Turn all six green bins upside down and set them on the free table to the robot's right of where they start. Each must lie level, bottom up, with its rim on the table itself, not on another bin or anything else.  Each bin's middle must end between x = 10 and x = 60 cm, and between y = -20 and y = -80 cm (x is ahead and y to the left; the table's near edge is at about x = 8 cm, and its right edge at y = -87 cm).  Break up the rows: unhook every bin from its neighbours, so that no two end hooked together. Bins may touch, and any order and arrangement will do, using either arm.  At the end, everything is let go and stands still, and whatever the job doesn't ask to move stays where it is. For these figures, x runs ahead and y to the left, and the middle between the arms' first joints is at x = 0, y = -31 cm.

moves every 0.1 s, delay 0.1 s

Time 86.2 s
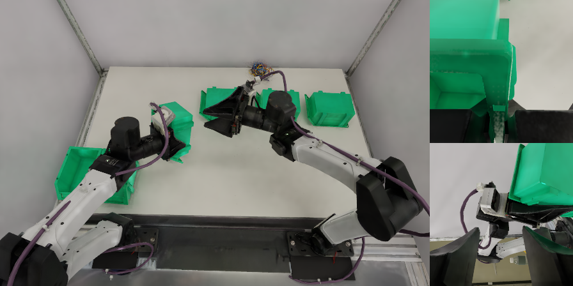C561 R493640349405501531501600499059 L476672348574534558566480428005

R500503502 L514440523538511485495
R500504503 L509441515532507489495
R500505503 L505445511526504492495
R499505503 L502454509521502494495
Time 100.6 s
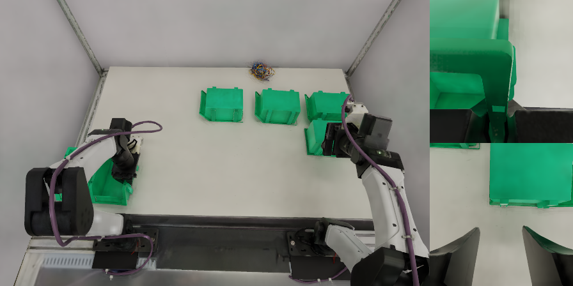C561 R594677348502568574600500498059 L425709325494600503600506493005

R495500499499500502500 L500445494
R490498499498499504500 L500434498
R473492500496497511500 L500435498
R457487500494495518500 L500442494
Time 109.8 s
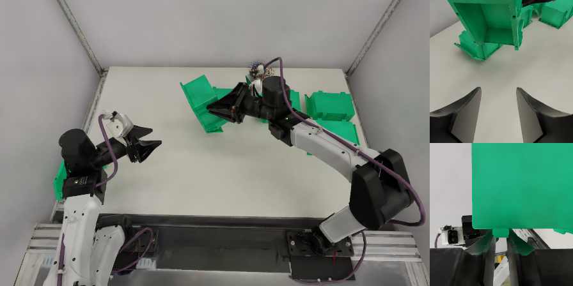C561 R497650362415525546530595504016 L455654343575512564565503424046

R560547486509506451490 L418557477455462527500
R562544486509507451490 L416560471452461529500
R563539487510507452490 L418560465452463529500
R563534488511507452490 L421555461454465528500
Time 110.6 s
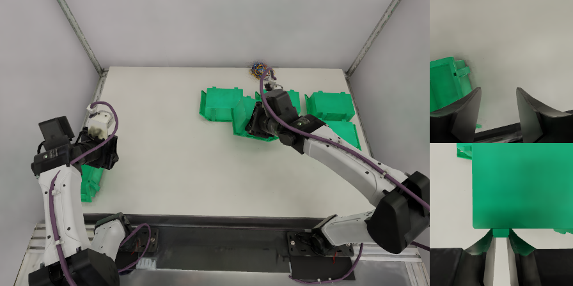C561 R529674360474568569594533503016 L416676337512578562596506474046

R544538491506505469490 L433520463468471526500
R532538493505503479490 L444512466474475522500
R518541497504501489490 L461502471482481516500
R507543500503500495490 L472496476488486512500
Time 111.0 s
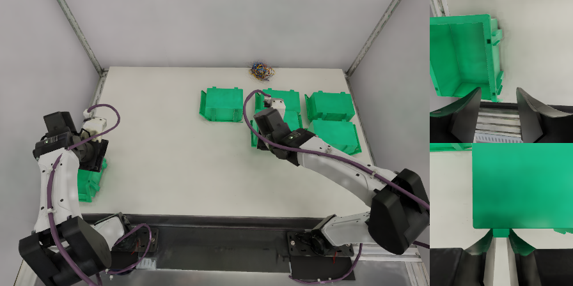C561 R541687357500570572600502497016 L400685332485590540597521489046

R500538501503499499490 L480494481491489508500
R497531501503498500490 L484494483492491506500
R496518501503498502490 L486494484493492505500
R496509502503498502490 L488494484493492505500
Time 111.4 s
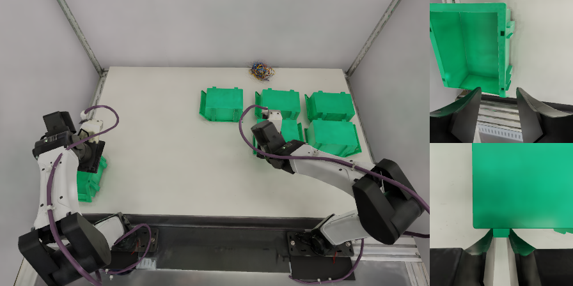C561 R543700357504569572600498496016 L397685330479591537596525493046

R497506500502498502490 L490496484493493504500
R499507497 L494499485493495503500
R500508495 L497502488494497501500
R501507494 L499502492496498500500
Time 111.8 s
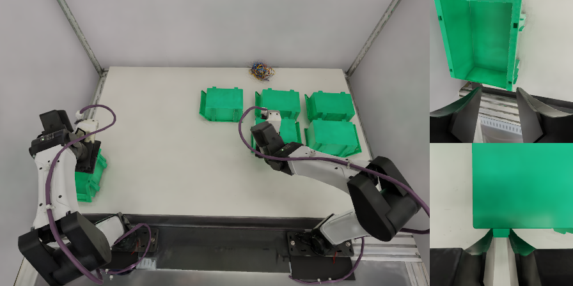C561 R542701359503567574600500496016 L395683328474591532596528497046

R501506493499498499537 L500501497
R501505493499498499537
R501502489498498499533 L501499502
R501500484497497499500 L501499502
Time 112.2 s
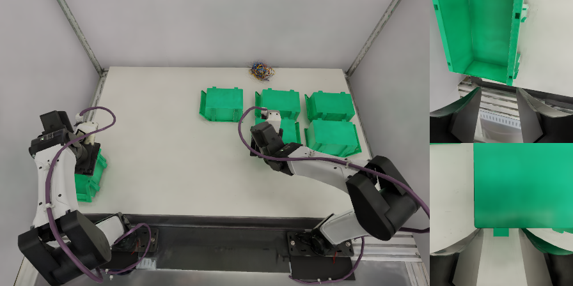C561 R542701360503566575600500496050 L394683326473592528596528498046

R501486475497497499500 L501499502
R503472467497498499500 L501500502
R504453467497499499500
R506441471496500499500
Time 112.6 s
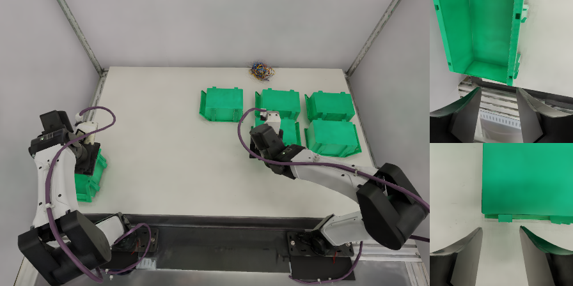C561 R541695355501565576600500499051 L394683326473592529596529498046

R507447481495501499500
R509461483494501498500
R511487482492501496500
R510502482491500495500
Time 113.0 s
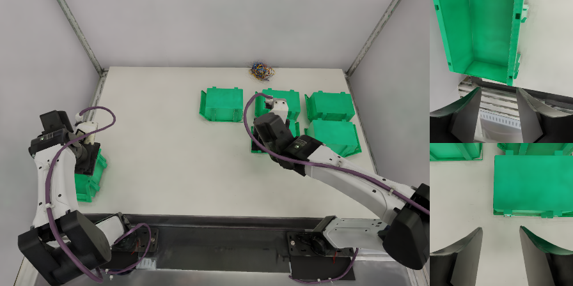C561 R540677354500562578600503498051 L394683326473592529596529498046

R508505485493500497500
R505502488495500499500
R503500491496500500500
R502499492496500500500
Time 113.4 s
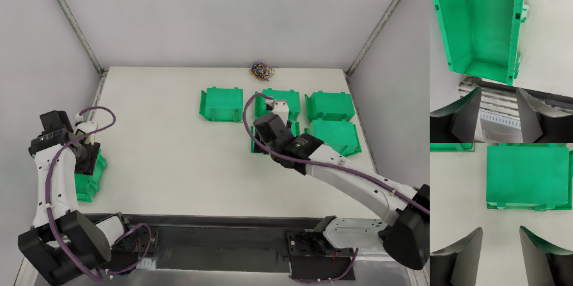C561 R542678351502566576600499498051 L394683326473592529596529498046

R501498493
R499498495
R499500496
R498500498
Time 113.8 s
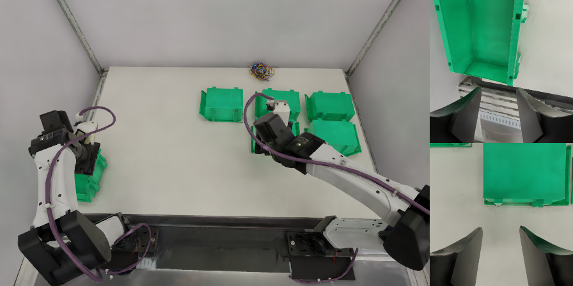C561 R543677350504567574600498497051 L394683326473592529596529498046

R498500499
R497500500
R498500500
hold
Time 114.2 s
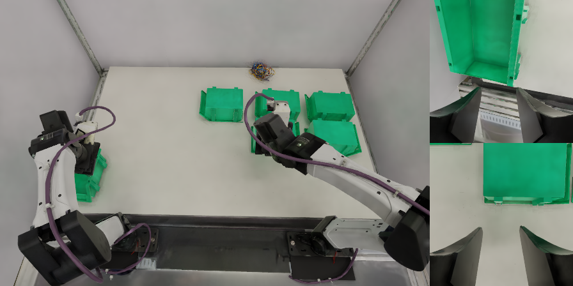C561 R543678349503568573600498497051 L394683326473592529596529498046

hold
hold
hold
R500499501501500500508 L498504499499500499500
R500500501501500500508 L497507499498501499500
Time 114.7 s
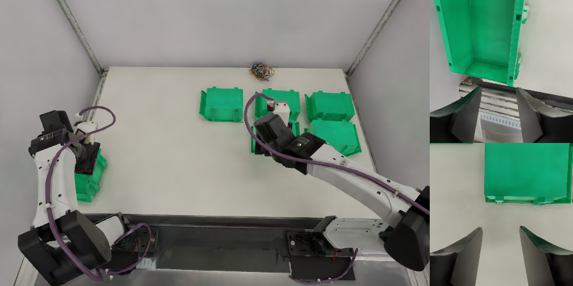C561 R542678349502568573600499498053 L394683326473592529596529498046

R500500501501500500506 L497520499493501495500
L498533497489501492500
L499545496484501490500
L501550495483502489500
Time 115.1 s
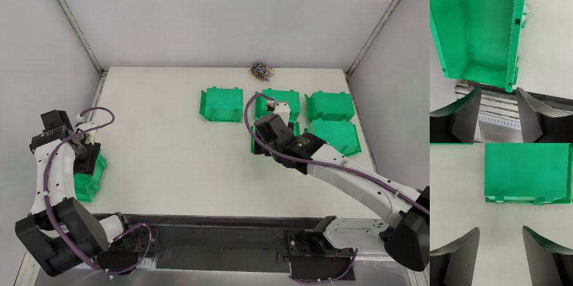C561 R542677349502568573600499498059 L393688327477595523597524498046

L503552493483502488500
L503553491483502487500
L503543490486502489500
L504533490488502491500
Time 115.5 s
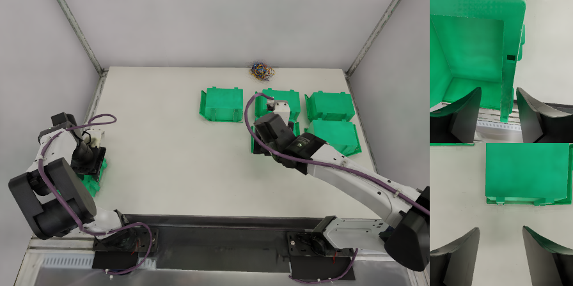C561 R542677349502568574600499498059 L393703328489599507599512495046

L504518490493502495500
R501502499 L504509491496502497500
R501502499 L503505491497502498500
R501502499 L504504490497502498500
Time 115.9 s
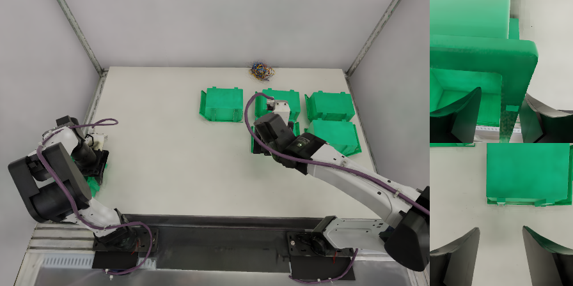C561 R542677350502567574600500498059 L393708328493600502600508495046

R502502499 L504504489496502497460
R502502499 L504504489496502497460
R502501500 L504504489496502497467
L504504489496502498495
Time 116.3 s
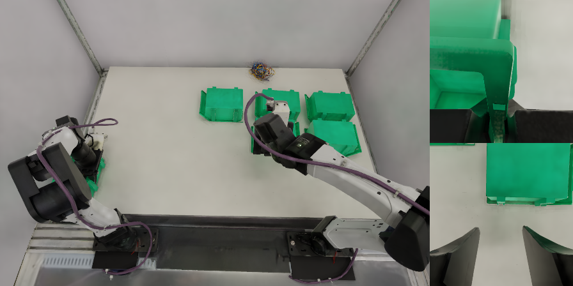C561 R542677349502568574600499498059 L393708328493600503600507494006

L504504490497501498495
L504504491497501498495
L504499491497501498495
L504495492497500499495
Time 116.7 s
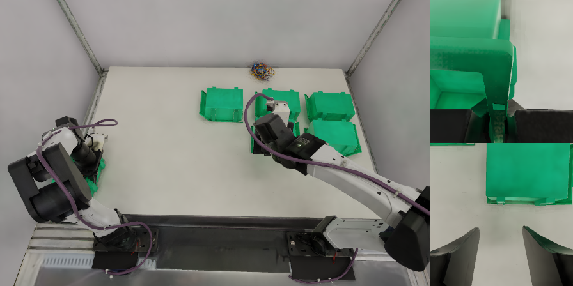C561 R542677349502568574600499498059 L393708328493600503599507493006

L504479492497500499495
L504463492497499499495
L503446494497499499495
R500500500 L498433502
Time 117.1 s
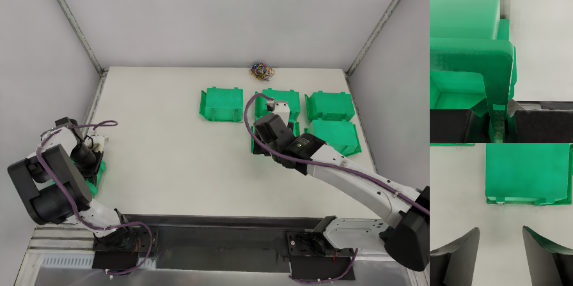C561 R542677349502567574600499498059 L395706324496600498600504492006

R496498499499499503500 L496431507503499503495
R493496499498498506500 L498436504503499502495
R483489499496496515500 L505444501504500500495
R473482499494493524500 L509449502505501499495
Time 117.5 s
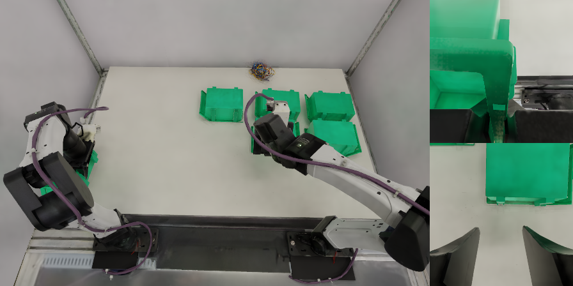C561 R542678349501568573600500499059 L394689326496600498600504492006

R463472500492491533500 L524448509513505495495
R454465500491489539500 L538445516520509491495
R448462498490487543500 L554443523528513487495
R444461496489486545500 L566441528533516483495
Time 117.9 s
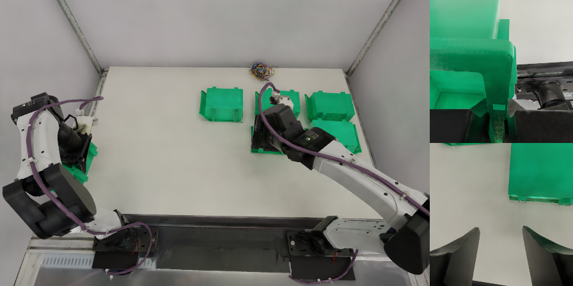C561 R535673350481570568597524503059 L400678326502600507599499488006

R442459496489485546500 L572444531536517481495
R441455496490485547500 L573446532537517479495
R441454497490485548500 L574456534538517478495
R442453498490485548500 L575463537539517477495
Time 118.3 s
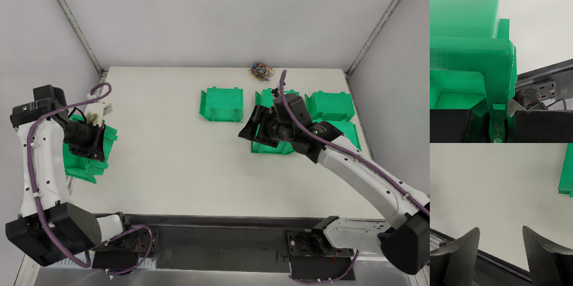C561 R523665349450564558581558506059 L419666331522592532594488469006

R443452498491484548500 L576474538539517476495
R445454496490484547500 L576478539539517475495
R448456494490483546500 L575477542541516474495
R451454494490483546500 L575471544543516474495
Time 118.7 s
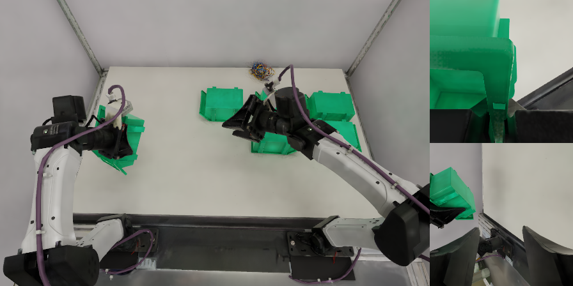C561 R508656350423542548551586505059 L440665337546573550584482449006

R456454493492484543500 L575464546545517473495
R461454491494485540500 L576457546546517473495
R472460489498487530500 L573453545546516473495
R481466488500489523500 L573449541547516472495
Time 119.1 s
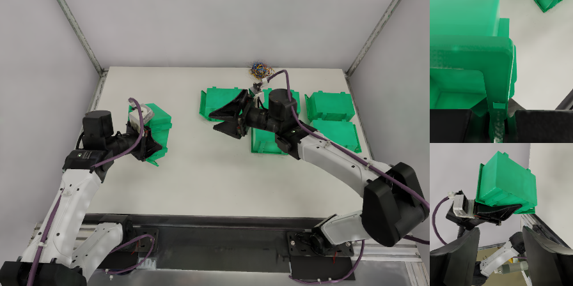C561 R497649352409517539517599497059 L460669344567547557571482432006

R491474489502491515500 L564448535543514475495
R495483489502492509500 L556448529540513477495
R496492489501493505500 L542447521534510481495
R496497490500493503500 L529445515528507484495
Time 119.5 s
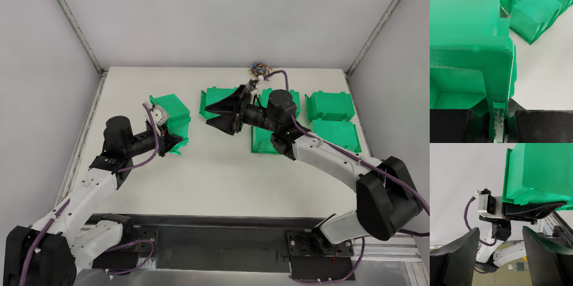C561 R494642352407503537503600499059 L475670352579524557561488421006

R496499490500493502500 L517445510523504487495
R496500490500493502500 L511451505519503490495
R497500492500494502500 L510461502514503492495
R498500494500496501500 L509468500511502494495
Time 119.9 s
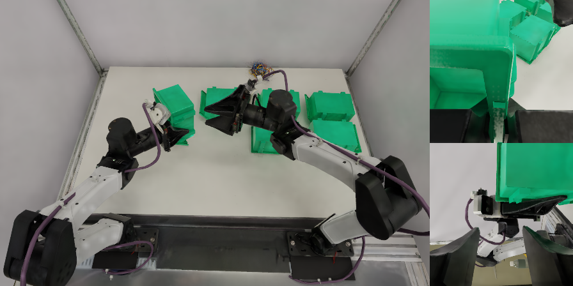C561 R493641351406502533501600499059 L478664355581510557558495419006

R499500497 L508471500509502494495
L507474500508502495495
L504477502508501496495
L502481502507500497495
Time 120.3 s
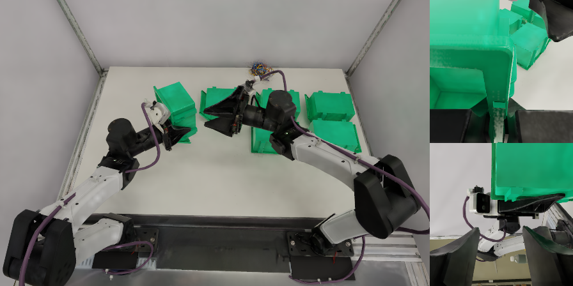C561 R493641349405501530500600499059 L480661354583506556556496418006

L501485502505500499495
L501489502504500499495
L500492502
L500494502
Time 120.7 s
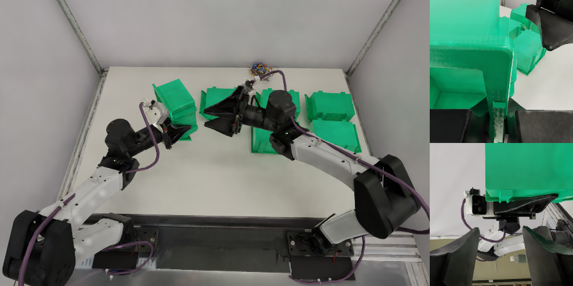C561 R493641349405501530500600499059 L480658354583502556556498417006

L500495502
L500497501
hold
hold
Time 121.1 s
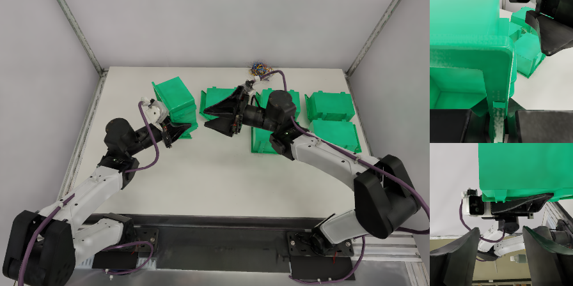C561 R493641349405501530500600499059 L480656355583500556556499417006

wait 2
R494501504
R487501506500500502500
R476499511
R468492515501501504500
R472483515503502505500
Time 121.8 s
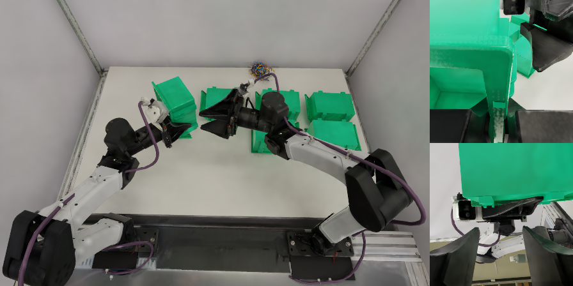C561 R488645350404504529502600495059 L480656355583500556556499417006

R480480512504502506500
R488481509504502505500
R490482508504502504500
R489483507503502504500
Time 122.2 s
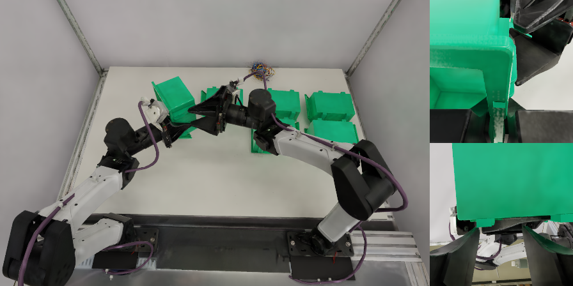C561 R482645353404502529501600495059 L480656355583500556556499417006

R489484506503501504500
R491486506503501503500
R493487506503501503500
R496486505503502503500
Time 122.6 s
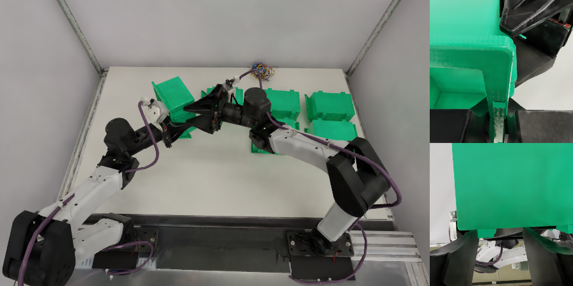C561 R479644354404502529500600496059 L480656355583500556556499417006

R497486504503502503500
R498486504503502503500
R498486504503501503500
R498486504503501503460
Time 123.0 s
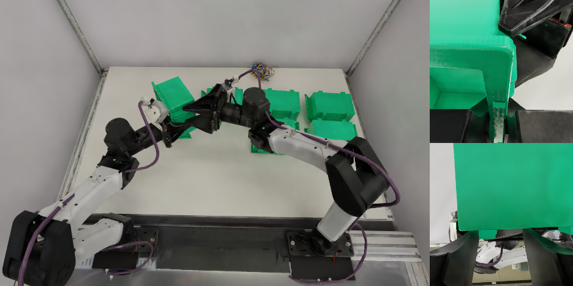C561 R478644354404501529500600496059 L480657355583500556556499417006

R499488504502501503460
R500492504501501502460
R501497503500502501478
R501499503500501500484
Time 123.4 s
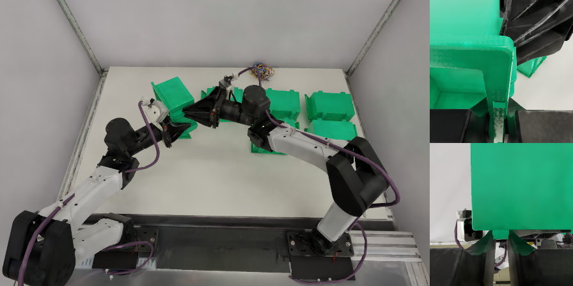C561 R478641354404499529498600498016 L480657355582501557557499418006

R500499503500501500485
R501499503500501500485
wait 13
L501500498500501500540
L500500498500501500540
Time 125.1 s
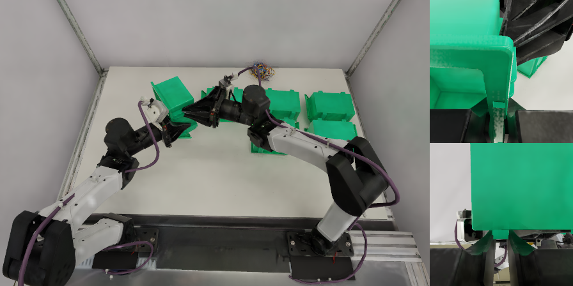C561 R478641354404499529498600498016 L480657355582500557557499418008

R503500502 L494501496499500501534
R506502498 L485504500497495501500
R515503502501497500490 L468507492497494501500
R524503508 L455508482496494501500
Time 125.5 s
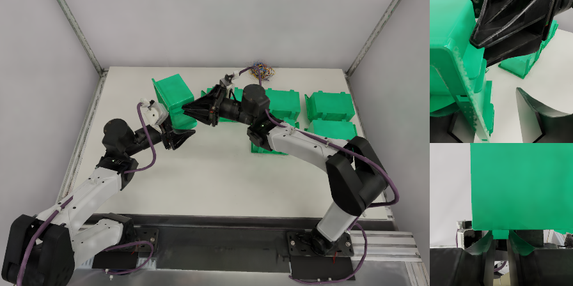C561 R478640356405498532497600497016 L481654352586498551551502414045

R526506509502498497490 L445513474494494501500
R523509506503499494490 L445517470492496501500
R513519495505499483490 L455522474488498500500
R506526486507499474490 L464526479485499499500
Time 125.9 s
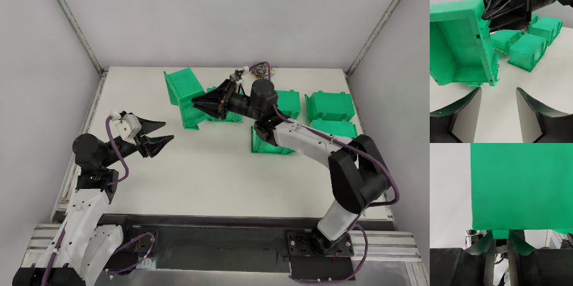C561 R484642363407501537500600497016 L465650343584494554555512417046

R506530484509502465490 L480525488484499497500
R508529485513505460490 L489523496484498495500
R508533484513505456490 L494520502485497494500
R510541485512506452490 L493518506486494494500
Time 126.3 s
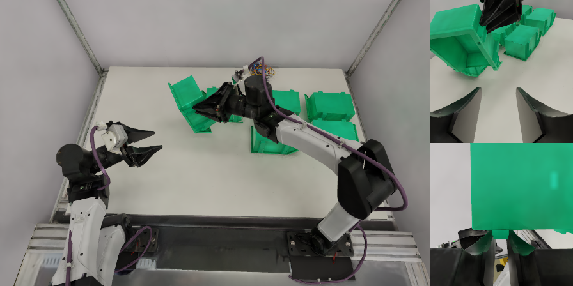C561 R485650363414526544530595502016 L460651337586498550550512414046

R513547488511507450490 L492516509487492495500
R516551490511509449490 L491515511488491495500
R517555492510510448490 L491513512489491496500
R519560495509511447490 L492510511491492496500
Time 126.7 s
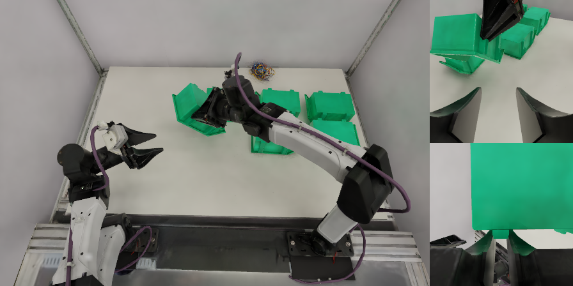C561 R484658361436552557567574508016 L460653337587499550550507414046

R522559496508511447490 L494506508495494498500
R525554497509512447490 L497502504498496499500
R526547497508511452490
R526541497508511455490
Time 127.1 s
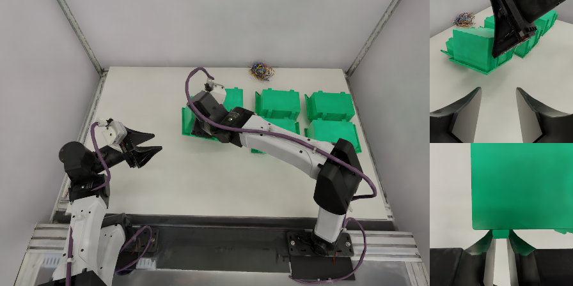C561 R484673360471568568593536505016 L458656339583500555555498417046

R527543497505508465490
R526545497504506473490 L501498499
R524549496501504482490 L501498499
R520554495500502488490 L501499499
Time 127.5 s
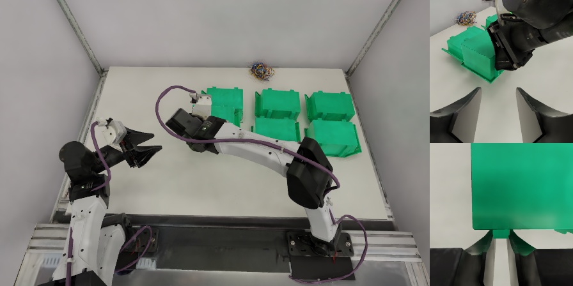C561 R486684360496568574600507499016 L458656339583501556556497417046

R514551496499501492490 L501498499
R509545496499500495490 L501498499
R505530498 L501498499
R505521497
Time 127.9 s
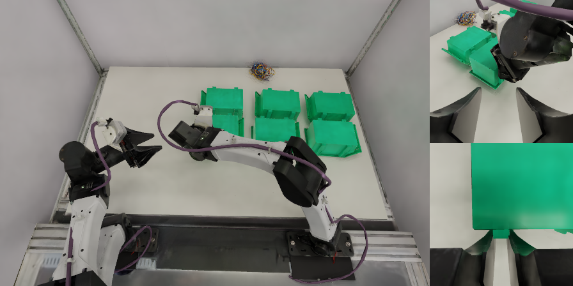C561 R489697360502568573600500497016 L458656339583501556556497417046

R506516497
R508516495500499497490
R509516494499499496490
R510516494498499495490
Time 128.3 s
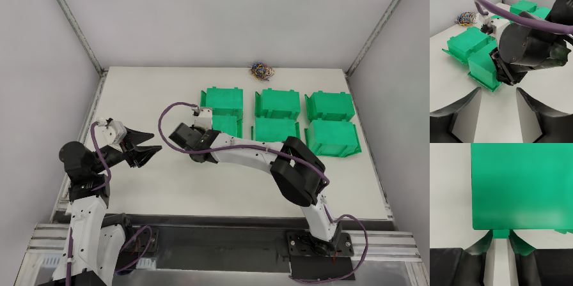C561 R488699361501567575600503497016 L458656339583500556556498417046

R510512494498499495537
R510511493498499495537
R510508489498499495532
R510506485497499495500
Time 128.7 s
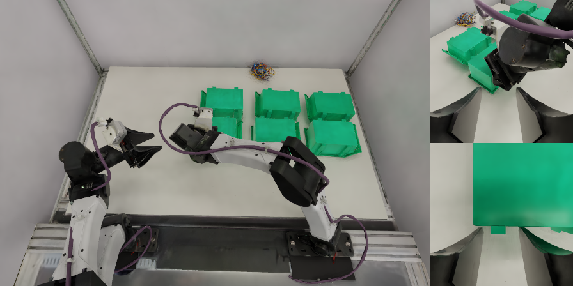C561 R488699361501566575600503496050 L458656339583500556556498417046

R509494476497499495500
R509481468496499495500
R511454463496499495500
R511427463497499497500
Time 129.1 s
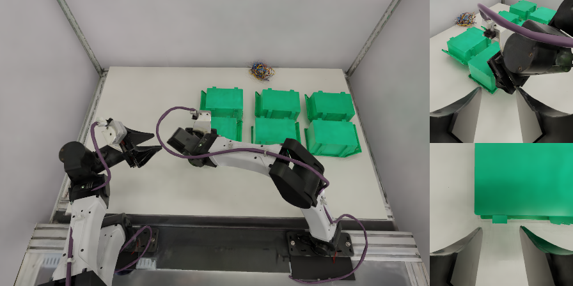C561 R487699357502566575600500497051 L458656339583500556556498417046

R512411470
R518412473498501497500
R524439478496501493500
R527465481494501489500
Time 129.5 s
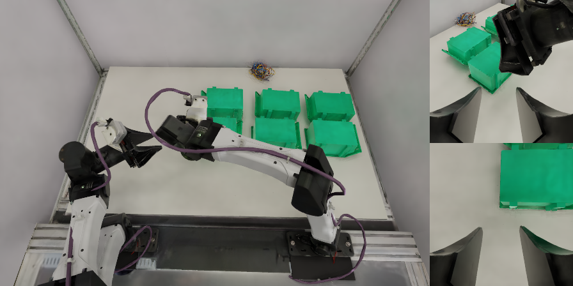C561 R483670352496563578600509498051 L458656339583500556556498417046

R528491483492500487500
R523503485493500488500
R519515487493499489500
R516517489494499490500
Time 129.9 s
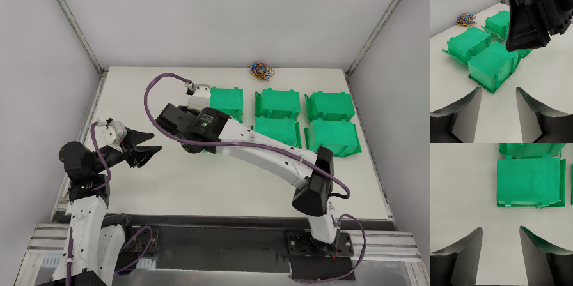C561 R486660350498564577600507497051 L458656339583500556556498417046

R513516490494499492500
R512515490495499492500
R511515491495499493500
R508512493496499494500
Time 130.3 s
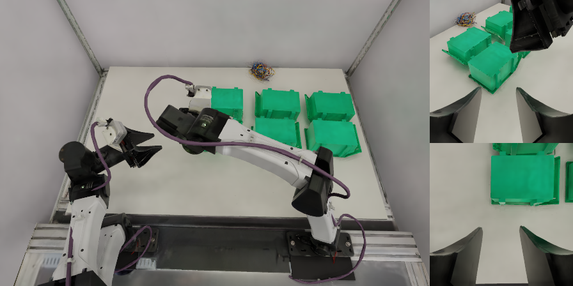C561 R488662349501565576600502497051 L458656339583500556556499417046

R504506495497499497500
R500502497
R498501498
R497500499
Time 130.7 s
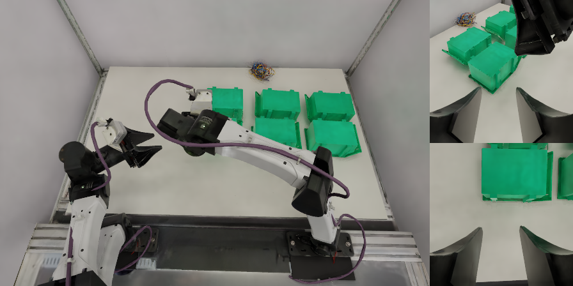C561 R490664348504567574600497497051 L458656339583500556556499417046

R497500499
R498500499
R498500500
hold
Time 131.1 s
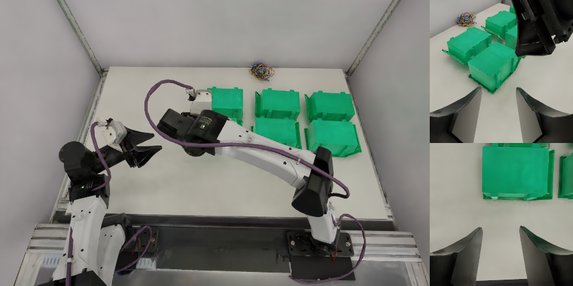C561 R490664347503568574600498498051 L458656339583500556556499417046

hold
hold
hold
hold
